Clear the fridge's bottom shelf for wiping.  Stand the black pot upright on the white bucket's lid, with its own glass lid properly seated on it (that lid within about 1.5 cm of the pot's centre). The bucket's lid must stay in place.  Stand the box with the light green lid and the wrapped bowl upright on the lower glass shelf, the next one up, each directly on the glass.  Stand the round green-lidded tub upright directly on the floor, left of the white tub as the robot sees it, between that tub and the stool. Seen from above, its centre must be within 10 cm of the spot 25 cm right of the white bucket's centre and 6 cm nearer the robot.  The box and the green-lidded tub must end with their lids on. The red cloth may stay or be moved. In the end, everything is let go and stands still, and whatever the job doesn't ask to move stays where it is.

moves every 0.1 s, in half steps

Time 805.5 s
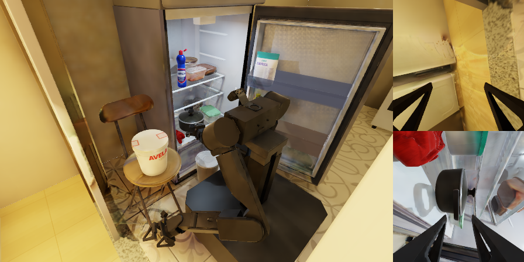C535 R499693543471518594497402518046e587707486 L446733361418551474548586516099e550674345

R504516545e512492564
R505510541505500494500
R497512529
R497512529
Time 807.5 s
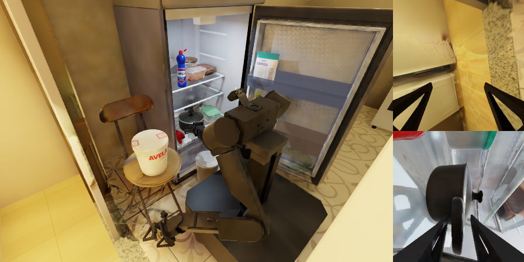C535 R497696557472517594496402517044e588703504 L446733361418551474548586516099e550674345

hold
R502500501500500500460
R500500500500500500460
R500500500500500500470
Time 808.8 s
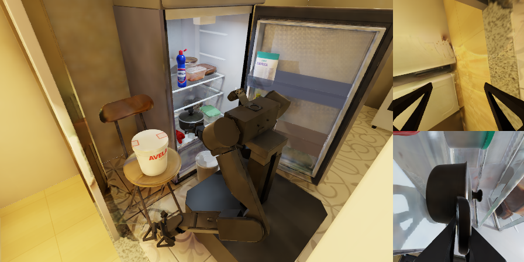C535 R498696557472514595496401514012e588703504 L446733361418551474548586516099e550674345

R499478494523498506490
R498458493524500509490
R498444493521500509490
R498436490515498510490
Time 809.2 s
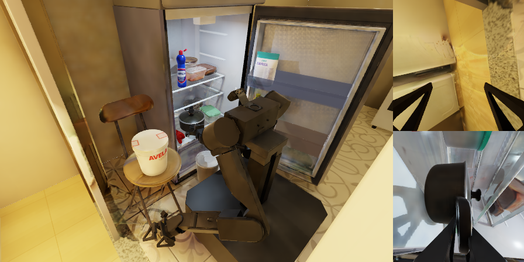C535 R499696555472505596494400503012e590703504 L446733361418551474548586516099e550674345

R495436493513498513490
R494440498511498515490
R492444501508498515490
R492444501510498513490
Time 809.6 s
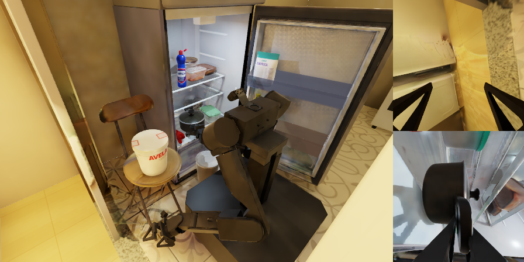C535 R499695554472504596494400502013e591703504 L446733361418551474548586516099e550674345

R492444501510498513490
R492444501510498513490
R492450504507500514490
R493456505507500511490
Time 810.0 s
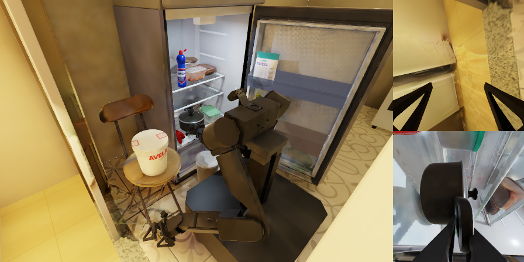C535 R499693554471501596497400500014e591703505 L446733361418551474548586516099e550674345

R495464506505500507490
R496476505503500505490
R497492503
R500504500
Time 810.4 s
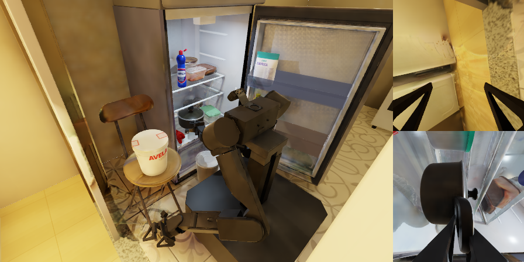C535 R498688554471498596500400498014e590703506 L446733361418551474548586516099e550674345

R500506500
R500506500
R500506500
R500506500
R509506489
R518504476
R529502462
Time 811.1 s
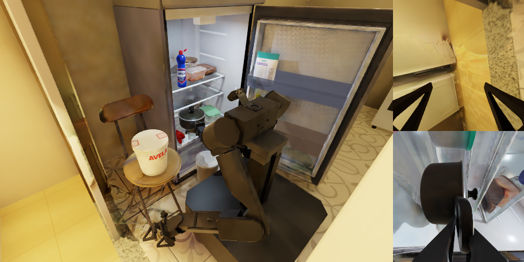C535 R500689552472498596499400498014e591703504 L446733361418551474548586516099e550674345

R531498450
R538494445500496503490
R544490443
R554490441502496501490
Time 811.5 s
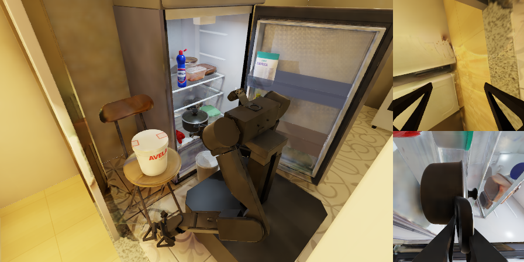C535 R507688543471498596499400497014e598705500 L446733361418551474548586516099e550674345

R557494441
R545496455500496503490
R550496458500496503490
R556494461502494501490
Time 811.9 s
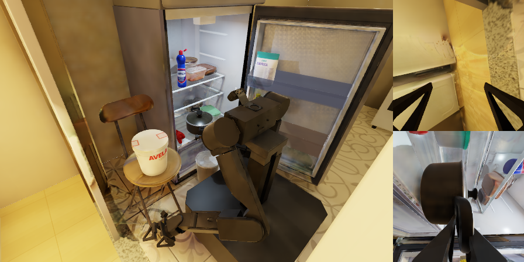C535 R516688535469496595500400496014e608706496 L446733361418551474548586516099e550674345

R555494462
R551498472
R544498482499496502490
R541496485
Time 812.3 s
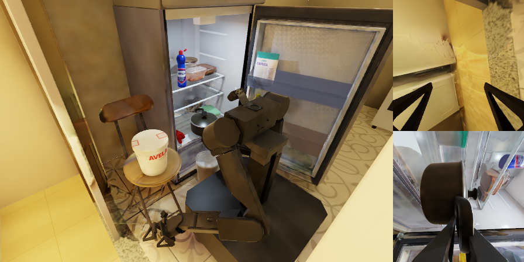C535 R524687531467496594501400496014e616705494 L446733361418551474548586516099e550674345

R537500487
R525500489
R522500492497498500490
R522498495
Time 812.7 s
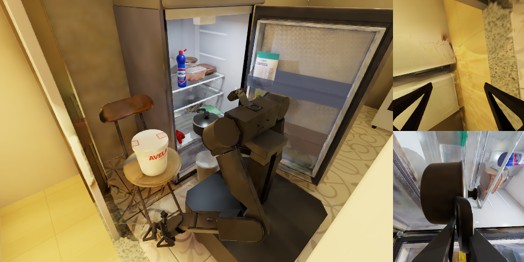C535 R528687529466496594501400496014e622704494 L446733361418551474548586516099e550674345

R524500496
R524504496497498500490
R524504496
R525504498
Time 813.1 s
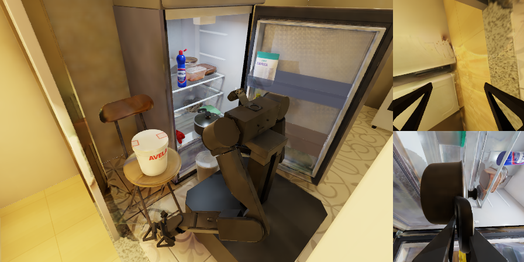C535 R531687529464495593501400496014e625703494 L446733361418551474548586516099e550674345

R520502498
R513502500
R512502502
R512502502
R512502502
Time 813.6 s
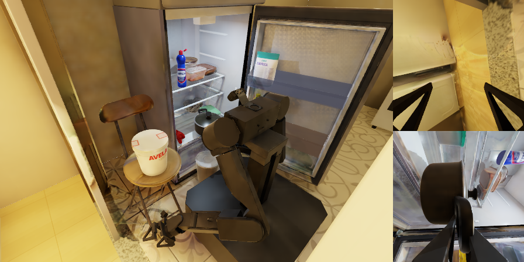C535 R532687529464496593501400496014e627703494 L446733361418551474548586516099e550674345

R510502500
R509502502
R504500501
hold
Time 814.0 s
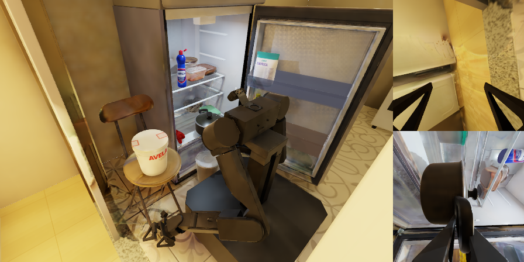C535 R533687529465496594501400497014e627703493 L446733361418551474548586516099e550674345

hold
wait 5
R498500499500498500490e503500500
R497500495500494500490e506500489
R493498486497490503490e509502476
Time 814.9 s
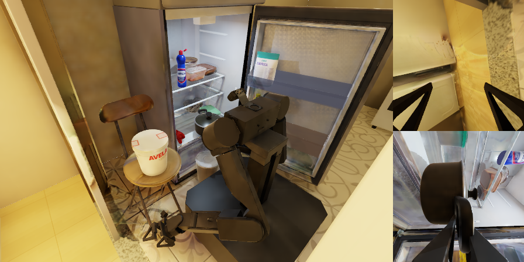C535 R533687528462497592501400497014e628703492 L446733361418551474548586516099e550674345

R492494478496486505490e512504461
R490488474496482507490e515504447
R488480467495480512490e512504432
R491476464495480512490e513502425
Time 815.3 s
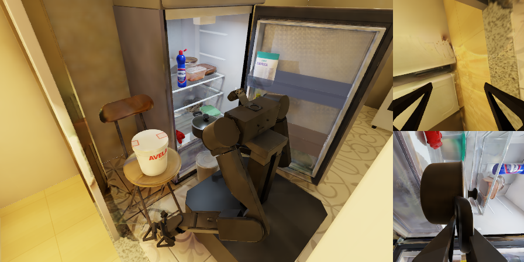C535 R530687523448498586502400499014e633702482 L446733361418551474548586516099e550674345

R495474462495478512490e516498418
R498470459495476512490e519494412
R503466456497476513490e518488406
R507462454498476512490e518482403
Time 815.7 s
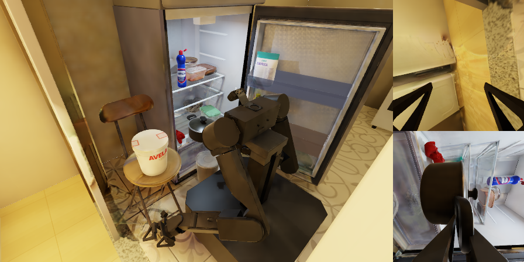C535 R529685515432498573504400501014e637700466 L446733361418551474548586516099e550674345

R511458455500476510490e518478403
R514458455500478510490e515472403
R517458454501480508490e514468405
R519458456501480508490e512464411
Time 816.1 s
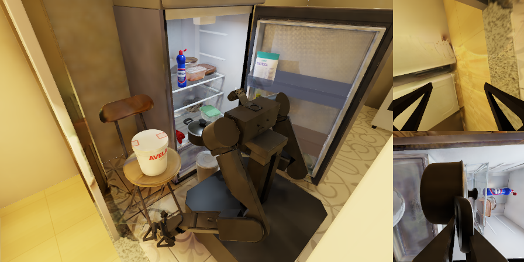C535 R532683505419499559502400502014e642694449 L446733361418551474548586516099e550674345

R520460454501480506490e511462415
R520462457502482504490e508462421
R518464460501484506490e505462429
R515466466501486506490e502466442
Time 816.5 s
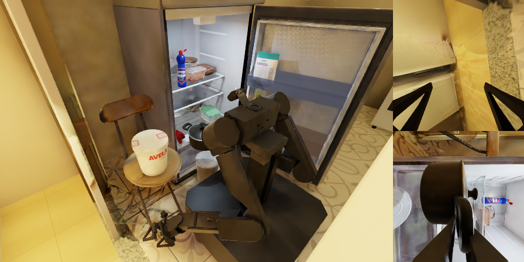C535 R536681498412503547497400500014e645687436 L446733361418551474548586516099e550674345

R511466471499488507490e500472450
R509468476499492507490e498478462
R504468485498496509490e495486472
R498468490500500510490e493494484
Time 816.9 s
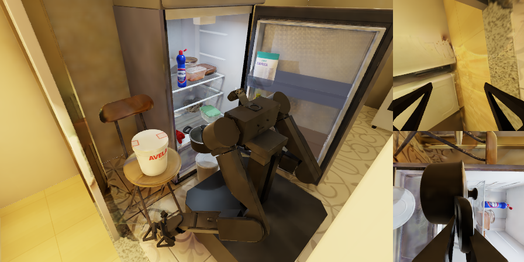C535 R538681495409505541494400499014e646683431 L446733361418551474548586516099e550674345

R495468493498502512490
R494470492497500513490
R493470489497498513490
R493470489497498513490
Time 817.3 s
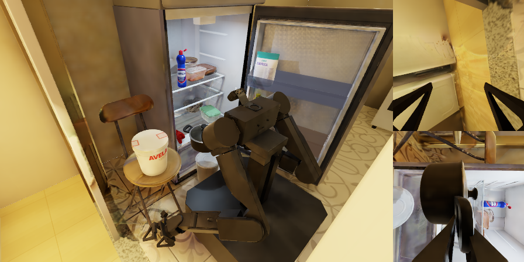C535 R538680495409504542496400499014e645683431 L446733361418551474548586516099e550674345

R494476492498500509490
R494486492498500506490
R497494495
hold
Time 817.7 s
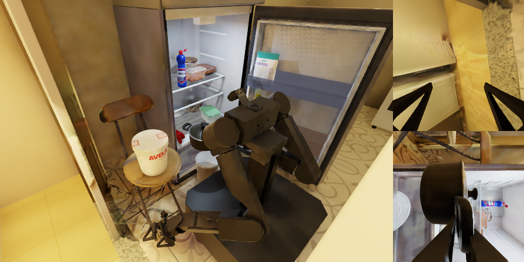C535 R537677494409501542499400500014e644683430 L446733361418551474548586516099e550674345

hold
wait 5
R507498501500486503490
R515496504502472504490
R518494513509464502490
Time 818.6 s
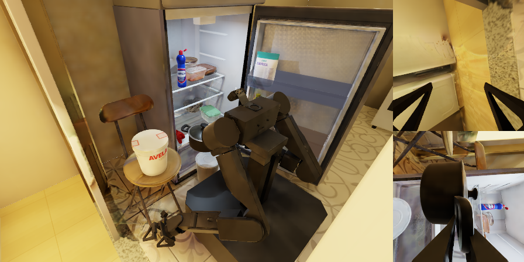C535 R538677492404498529503400504014e648684436 L446733361418551474548586516099e550674345

R519490521512468502490
R515482523510470503490
R510478519508466506490
R505474519509464505490
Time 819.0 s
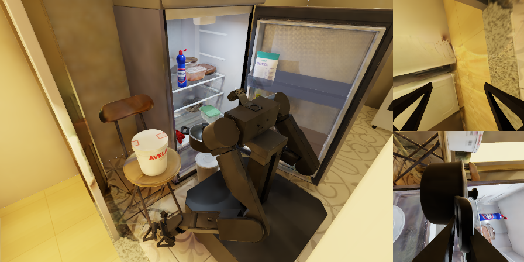C535 R540674493400494508506400503014e655687451 L446733361418551474548586516099e550674345

R501472521507464504490e513518620
R493466521506466502490
R487458518507466504490
R480450517506470505490
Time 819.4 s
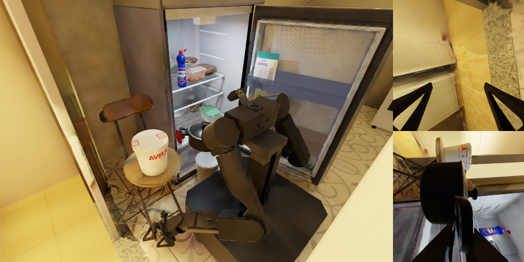C535 R538667493403490478509401506014e653691475 L446733361418551474548586516099e550674345

R479446516507474504490
R476448514506480502490
R474452510504482501490
R472452508503486500490e447508592
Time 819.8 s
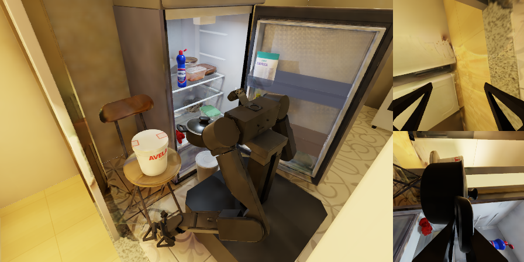C535 R534657494407489464510401506014e645696491 L446733361418551474548586516099e550674345

R472452508503488500490e443504591
R473454511506490499490
R470454514503490500490
R468452517502490501490
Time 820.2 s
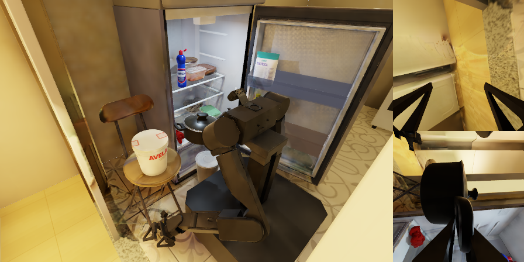C535 R529647491413490452508400506014e631696509 L446733361418551474548586516099e550674345

R465446517500492503490
R462446521499492502490
R462446523499492502490e420480569
R460444529497492500490e420472569
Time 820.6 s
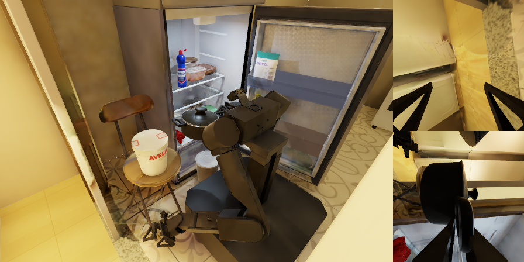C535 R525635488419490442509401505014e615694522 L446733361418551474548586516099e550674345

R455448538497494497490
R449446546493494496490
R448436550491492498490
R449428552491490498490
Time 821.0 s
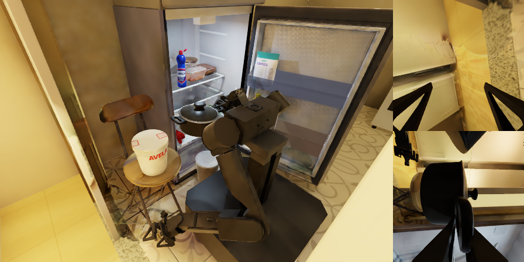C535 R521626486427492432508400503014e598687533 L446733361418551474548586516099e550674345

R447424557491492498490
R434422552490490497490e415438549
R423424546489488494490e410432542
R413440529489490494490
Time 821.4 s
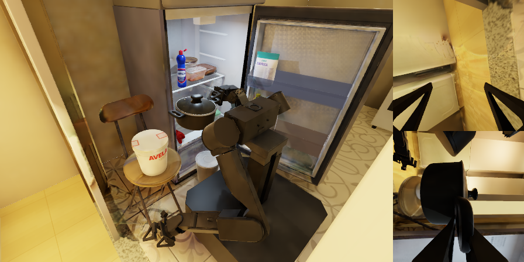C535 R513613486437494422507400502014e582676542 L446733361418551474548586516099e550674345

R409454518489492494490
R424470520488496493490
R422478519489500491490
R415478515489502494490
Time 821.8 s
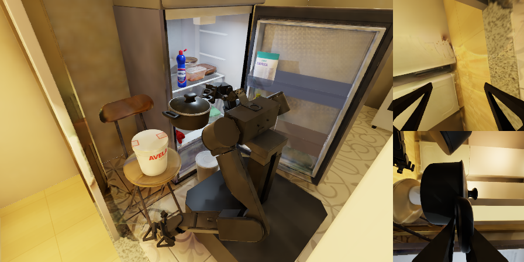C535 R505610481444495418506400502014e571670543 L446733361418551474548586516099e550674345

R422480513489500494490
R423482509489500494490
R417486506489502494490
R421488507491502492490
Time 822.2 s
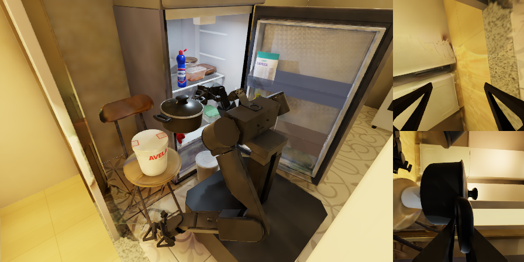C535 R495609475447496415506400501014e561667541 L446733361418551474548586516099e550674345

R420488506491502492490
R415492505492504494490
R424492504489504494490
R422492503491504492490e467476493
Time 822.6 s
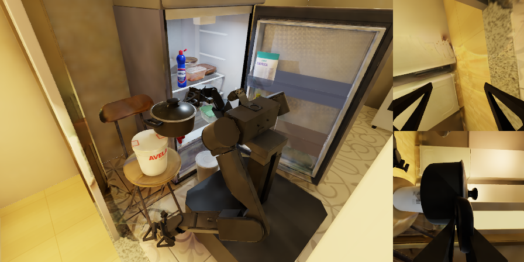C535 R484610467451496413505400502014e552663537 L446733361418551474548586516099e550674345

R416494501492504494490e467468496
R422494506494506492490
R424496504492506494490
R422496503491506495490
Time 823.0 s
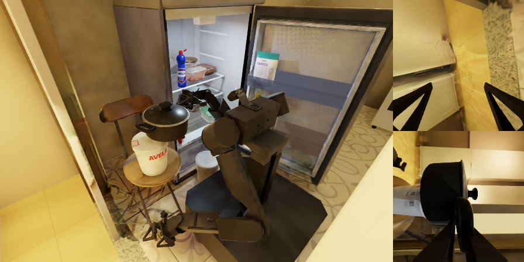C535 R475611461453497412504400501014e547659536 L446733361418551474548586516099e550674345

R419498498492506494490e468470489
R422498497492508494490e471466494
R431500505495508493490
R433500509492510494490
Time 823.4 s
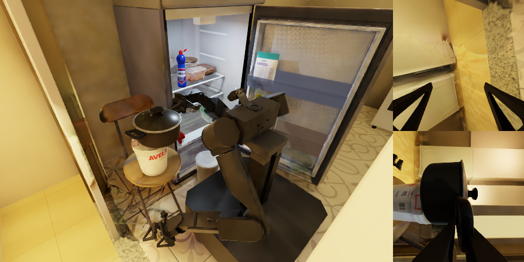C535 R467613455453498412503400501014e542655534 L446733361418551474548586516099e550674345

R439496511491510495490
R444494511491510498490e486480498
R455498520491510498490e497480510
R465506533495510496490
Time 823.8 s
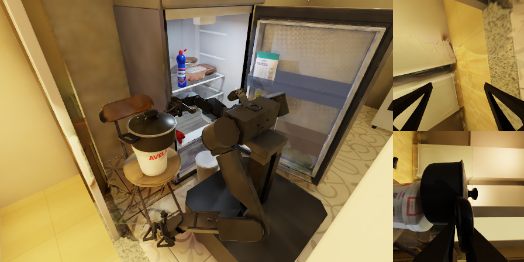C535 R463615449454497411503400501014e539652532 L446733361418551474548586516099e550674345

R467512546494512495490
R465510552491512495490
R468508548491512495490e516496518
R467508546493512496490e515490520
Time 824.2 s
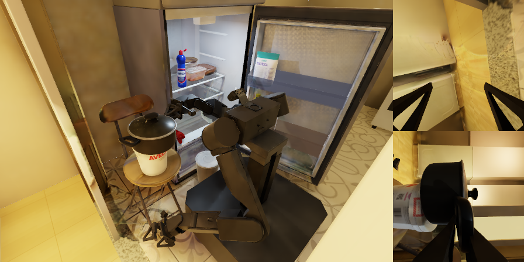C535 R462618449453496412503400503014e540653533 L446733361418551474548586516099e550674345

R469506547497512497490
R466502547495512496490
R466508547495512496490
R466510547495512496490e513492516
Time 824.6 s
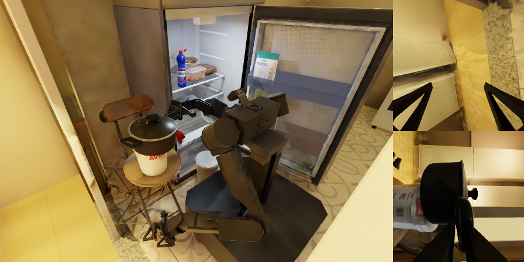C535 R463619449454495411505400503014e541651535 L446733361418551474548586516099e550674345

R465510549495512493490e513492516
R465508549496512492490
R462508549496514492490
R462508549496514492490
R463508547496514492490
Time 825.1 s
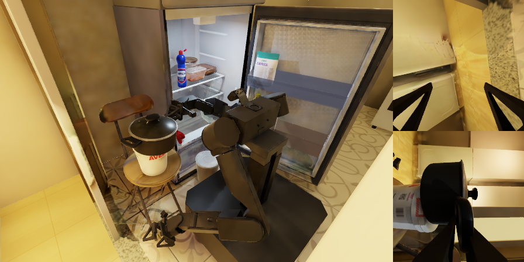C535 R463619450454495411505400503014e541650536 L446733361418551474548586516099e550674345

R467506543495512493490
R473504532495510496490
R486504520497506497490
R496502507
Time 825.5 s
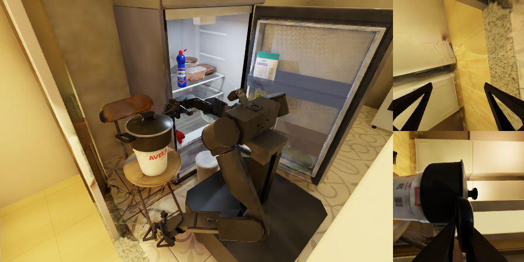C535 R459619454450495414503400504014e542650537 L446733361418551474548586516099e550674345

hold
hold
hold
R500502500500500500537
R500502500501500498537
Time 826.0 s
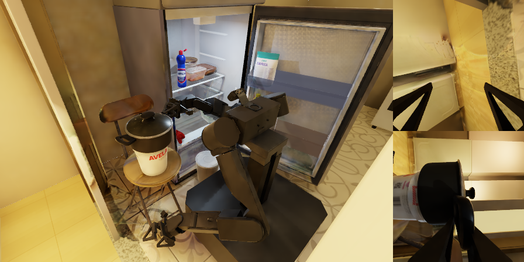C535 R458618455449493414504400506029e542650537 L446733361418551474548586516099e550674345

R501506498503498497530
R502516491505498497510
R501514493
R502512494
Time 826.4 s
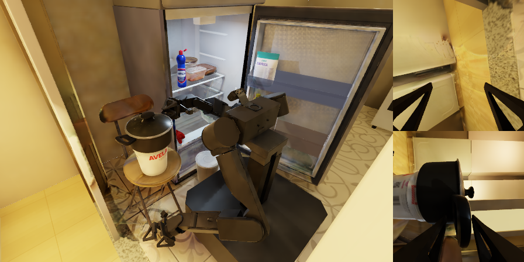C535 R459618455449493414503400506049e542651537 L446733361418551474548586516099e550674345

R501508496
R501504498
hold
R515500523
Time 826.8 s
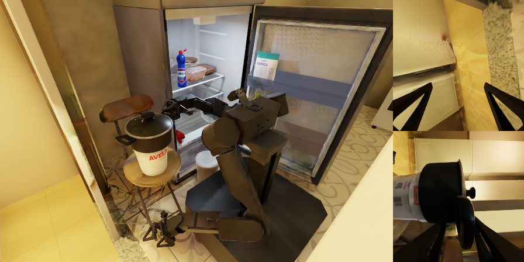C535 R459619455449494414503400505049e542650537 L446733361418551474548586516099e550674345

R529498547
R535494568
R533488569
R538492555484508510500
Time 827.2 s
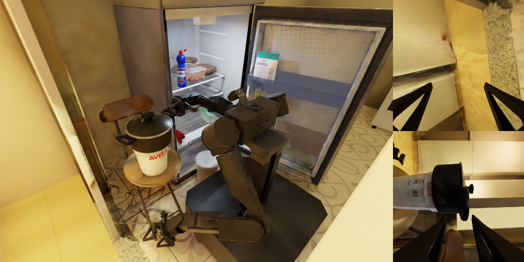C535 R465619466449494414503400505049e552653543 L446733361418551474548586516099e550674345

R541500544472514515500
R548520540466516516500
R546526541468518517500
R545512543472520518500
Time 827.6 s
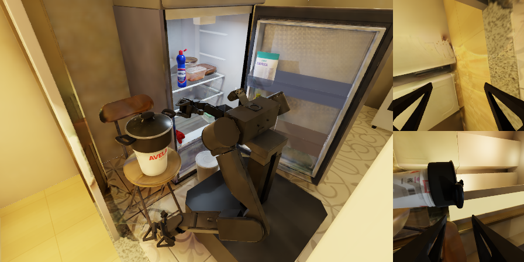C535 R473622474441470425517404524049e564669541 L446733361418551474548586516099e550674345

R539512535477518515500
R531510528483514512500
R516504518489508507500
R514502517492508506500
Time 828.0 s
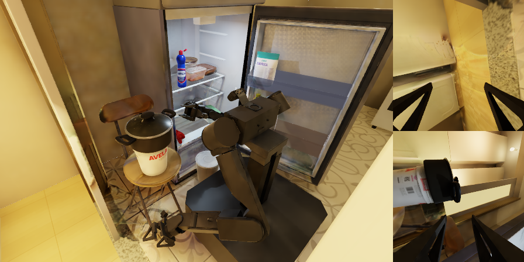C535 R478625478438459433525409532049e573679536 L446733361418551474548586516099e550674345

R515502520494512508500
R515508520492512506500
R512510517492508504500
R510502516493508505500
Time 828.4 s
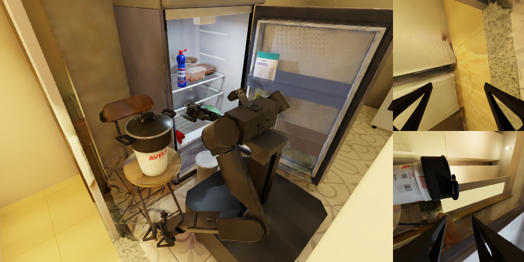C535 R480626480436454438530411535049e576683534 L446733361418551474548586516099e550674345

R512500517495508506500
R512504517493508505500
R510504516495508503500
R505502512496506502500
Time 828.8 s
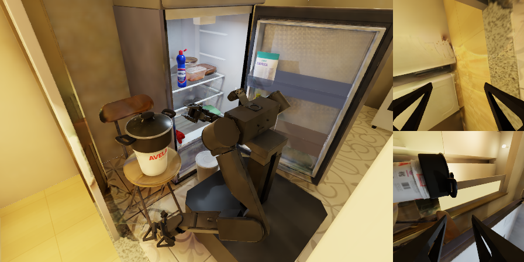C535 R482627482435451442533413536049e579685532 L446733361418551474548586516099e550674345

R502498510
R501496508
R501496508
R501496508
